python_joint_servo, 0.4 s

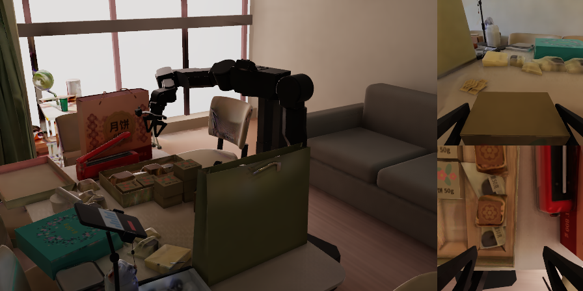R joints -61 71 73 -128 -82 -64 69, 461 -346 205, 26 -4 -97, -16 -99 0, 78. L joints 1 -3 -36 92 1 50 -6, 551 121 77, 97 25 -7, 25 -97 0, 99. Torso joints 80. Base. Camera 1604 1255 848, -66 -67 -34, -71 70 0
right.servo_j([-1.072, 1.247, 1.271, -2.229, -1.433, -1.119, 1.208])
right.gripper.move(0.078)
left.servo_j([0.024, -0.046, -0.622, 1.606, 0.022, 0.873, -0.111])
left.gripper.move(0.099)
torso.move(0.080)
base.move(0.000, 0.000, 0.000)

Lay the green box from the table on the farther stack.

right.gripper.move(0.079)
left.servo_j([0.014, -0.046, -0.616, 1.577, 0.051, 0.864, -0.060])
left.gripper.move(0.100)
